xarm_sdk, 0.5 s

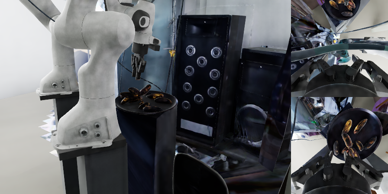R 281 8 129, -11 12 -99, -7 -99 -12, 41. L 321 308 306, -3 0 -100, -100 -2 3, 85. Camera -202 -1058 379, 43 85 -29, 89 -45 0
right.set_servo_cartesian([281.4, 8.3, 128.6, -173.3, 6.5, -3.3])
right.set_gripper_position(410)
left.set_servo_cartesian([321.5, 308.1, 305.8, 178.4, 0.1, -88.9])
left.set_gripper_position(849)

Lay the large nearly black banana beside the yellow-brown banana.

right.set_servo_cartesian([279.5, 22.5, 106.3, -172.3, 6.8, -0.2])
right.set_gripper_position(407)
